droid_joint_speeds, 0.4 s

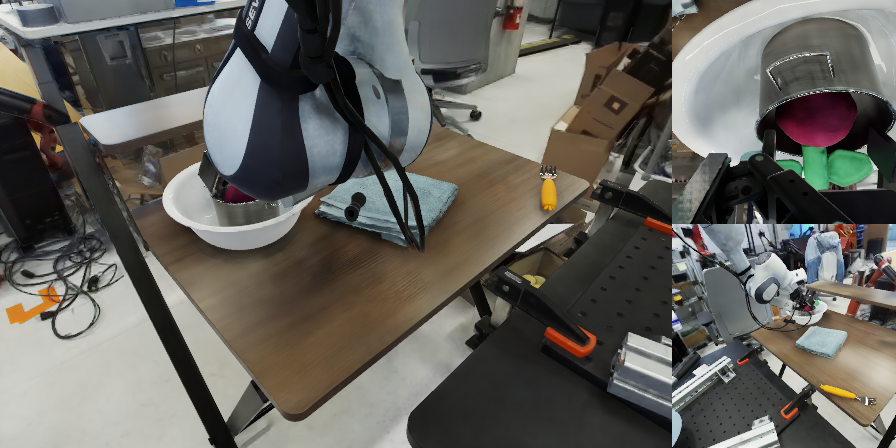R joints 35 51 -8 -107 36 196 -13, 689 253 78, 61 7 -79, -12 99 0, 69. Camera 212 476 374, 62 -51 -59, -64 -77 -1

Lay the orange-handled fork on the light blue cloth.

[0.38, -0.45, -0.35, -0.42, 0.30, -0.22, 0.08, 0.20]
